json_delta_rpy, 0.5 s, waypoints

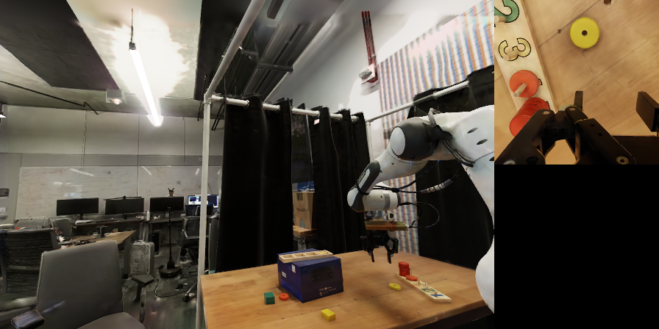R 547 -367 82, 1 0 -100, 69 72 1, 53. Camera -63 498 392, 91 -40 14, -39 -92 -4

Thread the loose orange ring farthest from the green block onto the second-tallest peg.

{"arm": {"position": {"x": 97.0, "y": 148.8, "z": -34.6}, "rotation": {"roll": 0.2, "pitch": 0.9, "yaw": -24.3}, "grip": 0.63}}
